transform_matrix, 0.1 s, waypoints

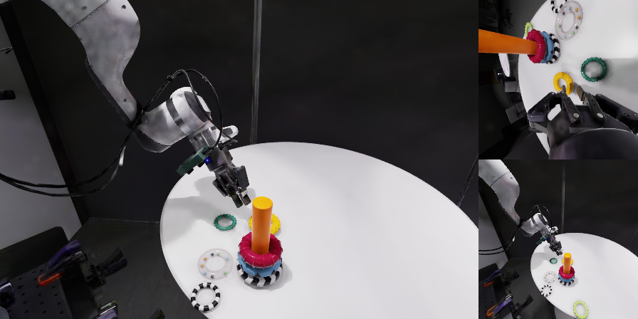R 583 -79 64, 7 -64 -76, -6 76 -65, 35. Camera 193 -486 503, 60 64 -48, 73 -68 0
matrix: -0.995 -0.064 0.072 0.583 -0.096 0.761 -0.641 -0.079 -0.014 -0.645 -0.764 0.064; gripper: 0.035

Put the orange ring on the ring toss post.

matrix: -0.993 -0.094 0.072 0.597 -0.118 0.751 -0.649 -0.073 0.007 -0.653 -0.757 0.055
